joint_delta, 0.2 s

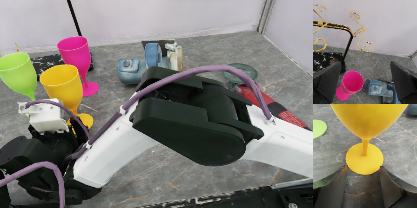R joints 82 156 106 32 80 14, 228 234 23, 99 4 -10, 4 -100 3, 55. L joints 3 56 55 2 8 -24, 365 289 377, 100 -9 1, -9 -91 41, 87. Camera -144 24 441, 73 -2 -68, -6 -100 -4

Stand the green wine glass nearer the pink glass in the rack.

R483524532571515438499
